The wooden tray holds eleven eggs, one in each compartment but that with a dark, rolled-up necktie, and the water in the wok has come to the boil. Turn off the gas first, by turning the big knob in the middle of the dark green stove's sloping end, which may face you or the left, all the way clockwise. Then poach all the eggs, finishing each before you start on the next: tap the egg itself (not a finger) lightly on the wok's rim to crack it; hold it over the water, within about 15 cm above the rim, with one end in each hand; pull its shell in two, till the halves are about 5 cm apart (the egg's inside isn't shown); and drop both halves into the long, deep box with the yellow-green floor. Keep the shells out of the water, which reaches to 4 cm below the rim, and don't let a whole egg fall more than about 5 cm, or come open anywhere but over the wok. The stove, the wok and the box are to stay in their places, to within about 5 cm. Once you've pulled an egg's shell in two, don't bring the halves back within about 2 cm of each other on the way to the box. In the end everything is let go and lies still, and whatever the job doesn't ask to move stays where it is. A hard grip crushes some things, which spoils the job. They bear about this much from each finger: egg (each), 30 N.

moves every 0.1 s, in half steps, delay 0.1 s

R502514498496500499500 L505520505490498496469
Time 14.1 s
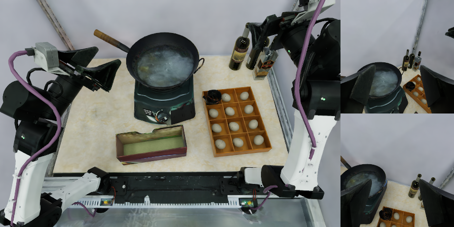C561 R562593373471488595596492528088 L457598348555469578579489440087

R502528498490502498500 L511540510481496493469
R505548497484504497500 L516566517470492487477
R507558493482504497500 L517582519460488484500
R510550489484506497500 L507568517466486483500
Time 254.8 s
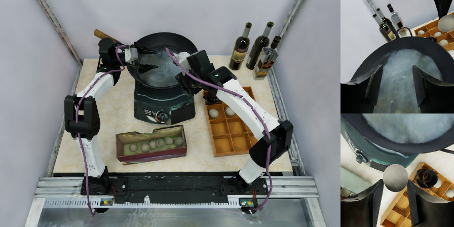C561 R512684380461573556575490565042 L482670410600498507507546411058

R452462535522486516490
R454466535522488516490
R454466533522490516490
R459464530520490515490
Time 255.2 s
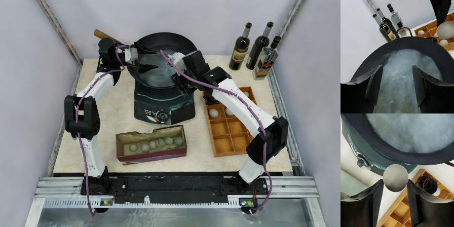C561 R508685383458571556571488569042 L482670410600498507507546411058

R459468526518490515490
R460472524516490515490
R460474522516490515490
R462472520516492515490
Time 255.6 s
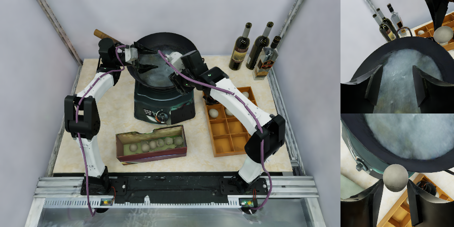C561 R506686385457570557570486570042 L482670410600498507507546411058

R465470517514492514490
R470470513512494514490
R472470510512494514490
R474468510512494514490
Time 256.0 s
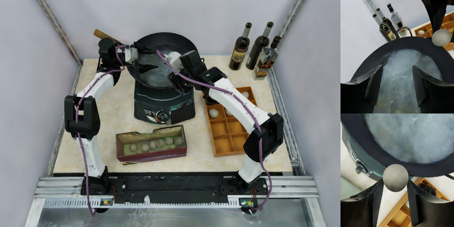C561 R505686386456569557569486571042 L482670410600498507507546411058

R474466508512494514490
R474468508512494514490
R479470507510496512490
R485474506509496509490
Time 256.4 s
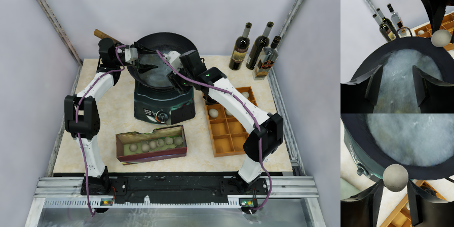C561 R503685387453567558569486571042 L482670410600498507507546411058

R493482503505498505490
R500486500
R502490498
R504492499
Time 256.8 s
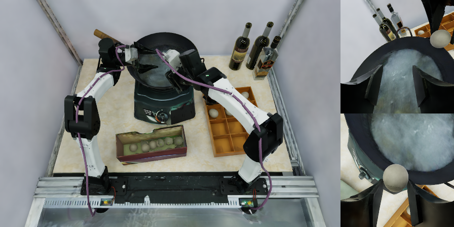C561 R501684388450564559568487572042 L482670410600498507507546411058

R504492499
R504492499
R504492499
R504492499
R504492499
R502494498
R502496498
hold
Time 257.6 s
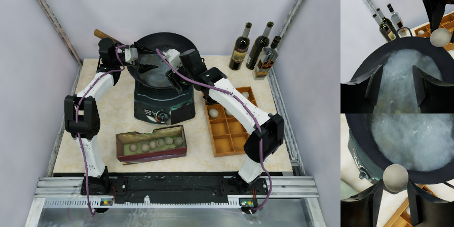C561 R501683388450563559568486572042 L482670410600498507507546411058

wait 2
R500504500
R500508500
R498514500
R498520502
R496522501
R496528501
R496532501
R496532501
R496530501
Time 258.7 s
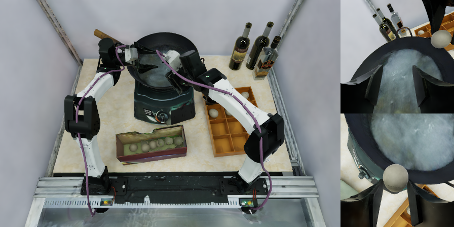C561 R501685387450564559568487572042 L482670410600498507507546411058

R496528501
R496532499
R496538499
R496542499
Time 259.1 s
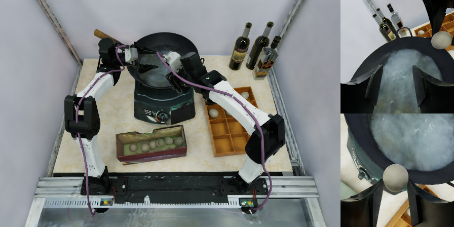C561 R501685387450562560568486572042 L482670410600498507507546411058

R496546499
R496552497
R496558497494500497490
R496560497492500497490
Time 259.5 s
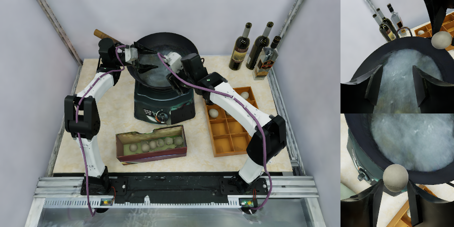C561 R501685387449560561568486572042 L482670410600498507507546411058

R500500500500500500490
hold
hold
hold
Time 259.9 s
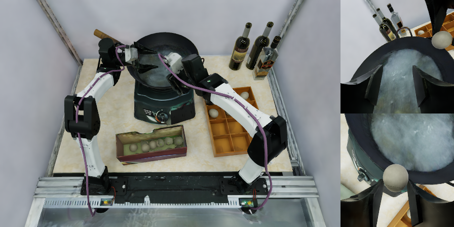C561 R501685387448560561568486572042 L482670410600498507507546411058

R496482510509488493490
R493464519518476489490
R489454533525464482490
R487462541528458478490
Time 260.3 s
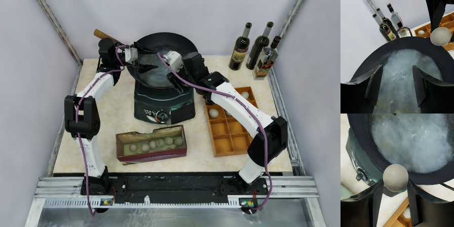C561 R501680388447557562564480574042 L482670410600498507507546411058

R484490550524456474490
R487520557521456469490
R484536562519456469490
R481538566521454469490
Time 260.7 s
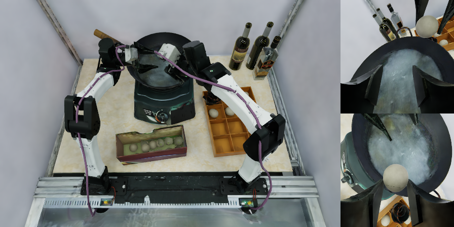C561 R499672395440552560547462580042 L482670410600498507507546411058

R482532562520454473490
R483528556520458477490
R485526546515464480490
R489530531508474485490
